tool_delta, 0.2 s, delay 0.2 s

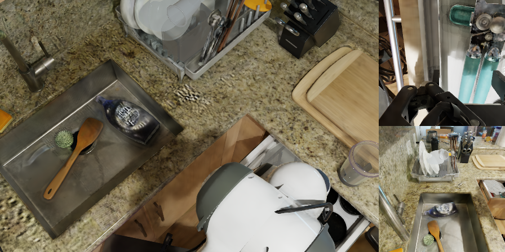R 287 1223 287, 0 100 0, 75 1 66, 70. Camera 1319, 0 90 44, 100 0 0

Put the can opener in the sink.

R502518493500500508499
